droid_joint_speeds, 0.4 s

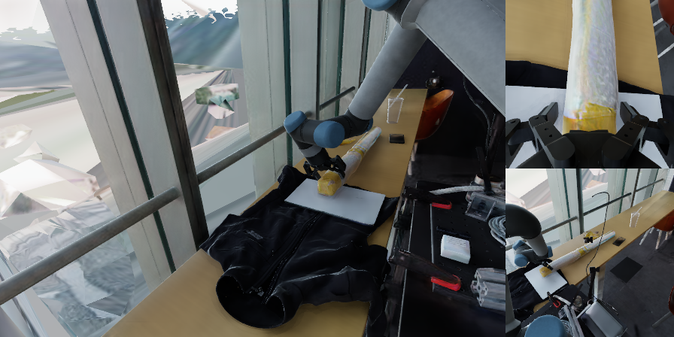R joints -206 -41 101 -144 -121 61, 539 -251 59, -30 -43 -85, -94 -1 34, 85. Camera 265 581 510, 56 -72 -42, -81 -58 -9

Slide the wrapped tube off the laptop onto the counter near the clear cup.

[0.00, 0.00, 0.01, -0.02, 0.00, -0.01, 0.50]
